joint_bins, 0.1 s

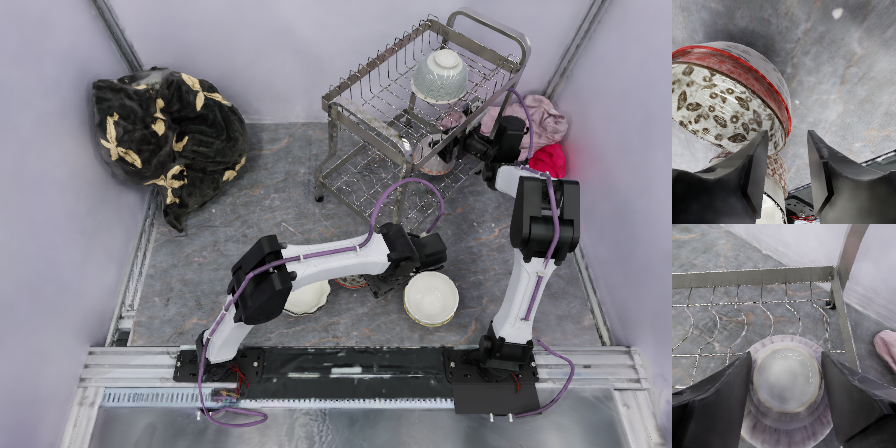R joints -7 123 78 30 -50 -9, 564 -241 134, 70 70 -14, 70 -71 -3, 57. L joints -70 122 103 -69 -18 -10, 177 -38 78, 29 7 -95, -81 -50 -29, 31. Camera -170 9 954, 50 3 -87, 1 -100 -3

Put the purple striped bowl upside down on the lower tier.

129 128 131 121 129 125 47 128 128 128 128 128 128 92
